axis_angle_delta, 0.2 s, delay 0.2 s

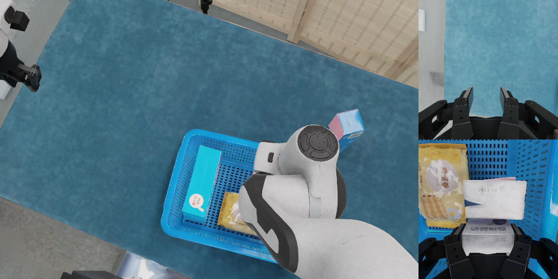R 448 -87 93, -2 1 -100, 99 14 -1, 60. L 401 508 291, 0 -1 -100, 13 -99 1, 40. Camera 194 2 1090, 28 11 -95, 37 -93 0

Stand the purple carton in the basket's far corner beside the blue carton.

right position: 0.6 -0.1 -1.2; rotation: -0.65 -0.60 -0.47 1.3; gripper: 3.5
left position: 0.0 0.0 0.0; rotation: 0.39 0.78 0.49 0.1; gripper: 4.0
